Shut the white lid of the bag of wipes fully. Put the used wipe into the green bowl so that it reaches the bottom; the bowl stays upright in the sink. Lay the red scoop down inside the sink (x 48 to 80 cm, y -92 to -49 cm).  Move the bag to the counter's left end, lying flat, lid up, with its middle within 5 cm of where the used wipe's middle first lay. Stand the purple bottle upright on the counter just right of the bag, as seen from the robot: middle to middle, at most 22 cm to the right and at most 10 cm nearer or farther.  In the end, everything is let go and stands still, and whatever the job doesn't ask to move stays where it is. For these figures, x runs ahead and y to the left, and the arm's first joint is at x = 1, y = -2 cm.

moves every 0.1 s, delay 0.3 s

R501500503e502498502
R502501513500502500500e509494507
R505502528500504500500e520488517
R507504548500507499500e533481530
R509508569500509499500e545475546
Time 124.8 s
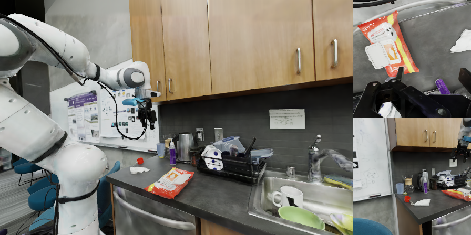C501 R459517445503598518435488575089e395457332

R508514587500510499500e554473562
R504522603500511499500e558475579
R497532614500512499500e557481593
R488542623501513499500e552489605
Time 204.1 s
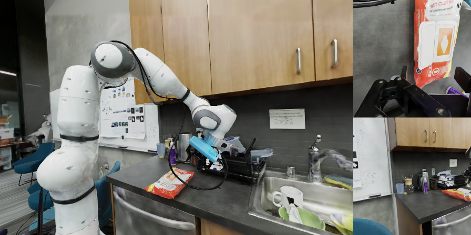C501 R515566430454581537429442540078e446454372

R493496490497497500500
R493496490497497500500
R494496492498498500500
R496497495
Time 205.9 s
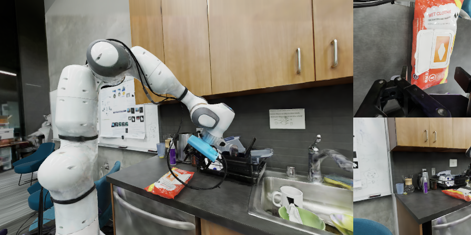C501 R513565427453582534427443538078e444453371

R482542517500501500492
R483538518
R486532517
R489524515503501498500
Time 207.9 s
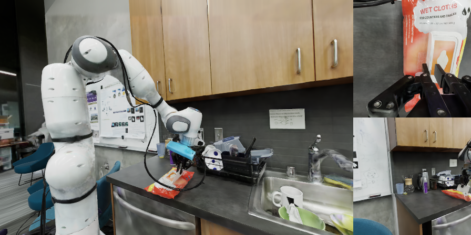C501 R498575437474594522417466545013e429449371

hold
hold
hold
hold
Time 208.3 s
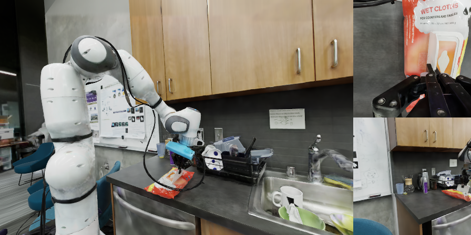C501 R498576437475594522417468546004e429449371

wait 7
R500496500
R500492500
R496492504
R492492508
R486493516
R479495522
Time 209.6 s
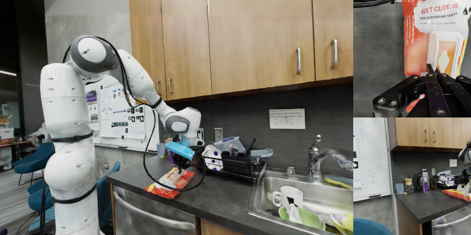C501 R498575436475594522418468547004e429449371

R473496529
R469497533
R468497536
R467498537
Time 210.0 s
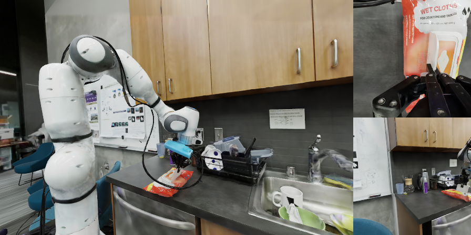C501 R495574440475595520417468546004e427449371

R468499538503501500496
R468499538503501500496
R469499538503502500496
R469499538503502500496
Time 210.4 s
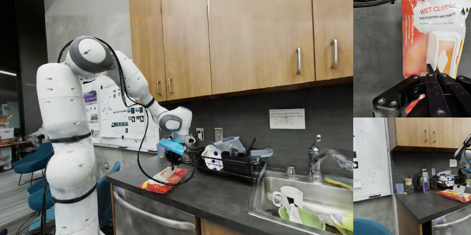C501 R488574447475595519417469546004e425449371

R469499538503502500496
R468499539503501500496
R469499539503501500496
R469499540503501500496
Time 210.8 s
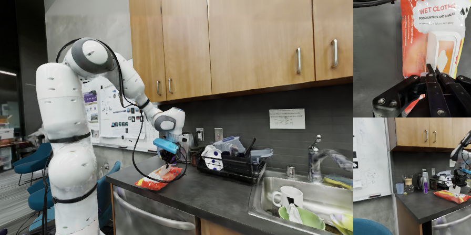C501 R478574456475595519417469546004e423449372

R469499540504502500496
R469500541504502501496
R470500542503502501496
R470501542503501501496
